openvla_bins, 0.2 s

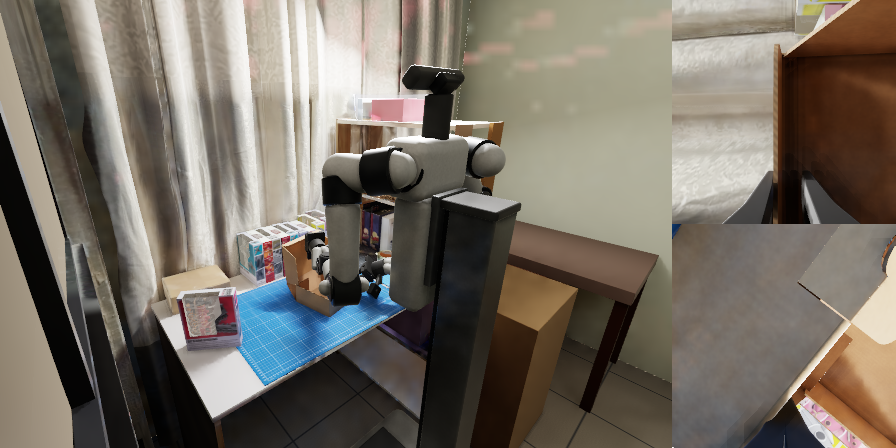R 70 195 1221, -79 33 51, -59 -60 -53, 0. L -101 48 1251, -33 -35 88, -2 93 36, 12. Camera 679, 0 -94 -34

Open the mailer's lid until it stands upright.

128 128 128 128 128 128 0 119 129 136 132 121 131 33
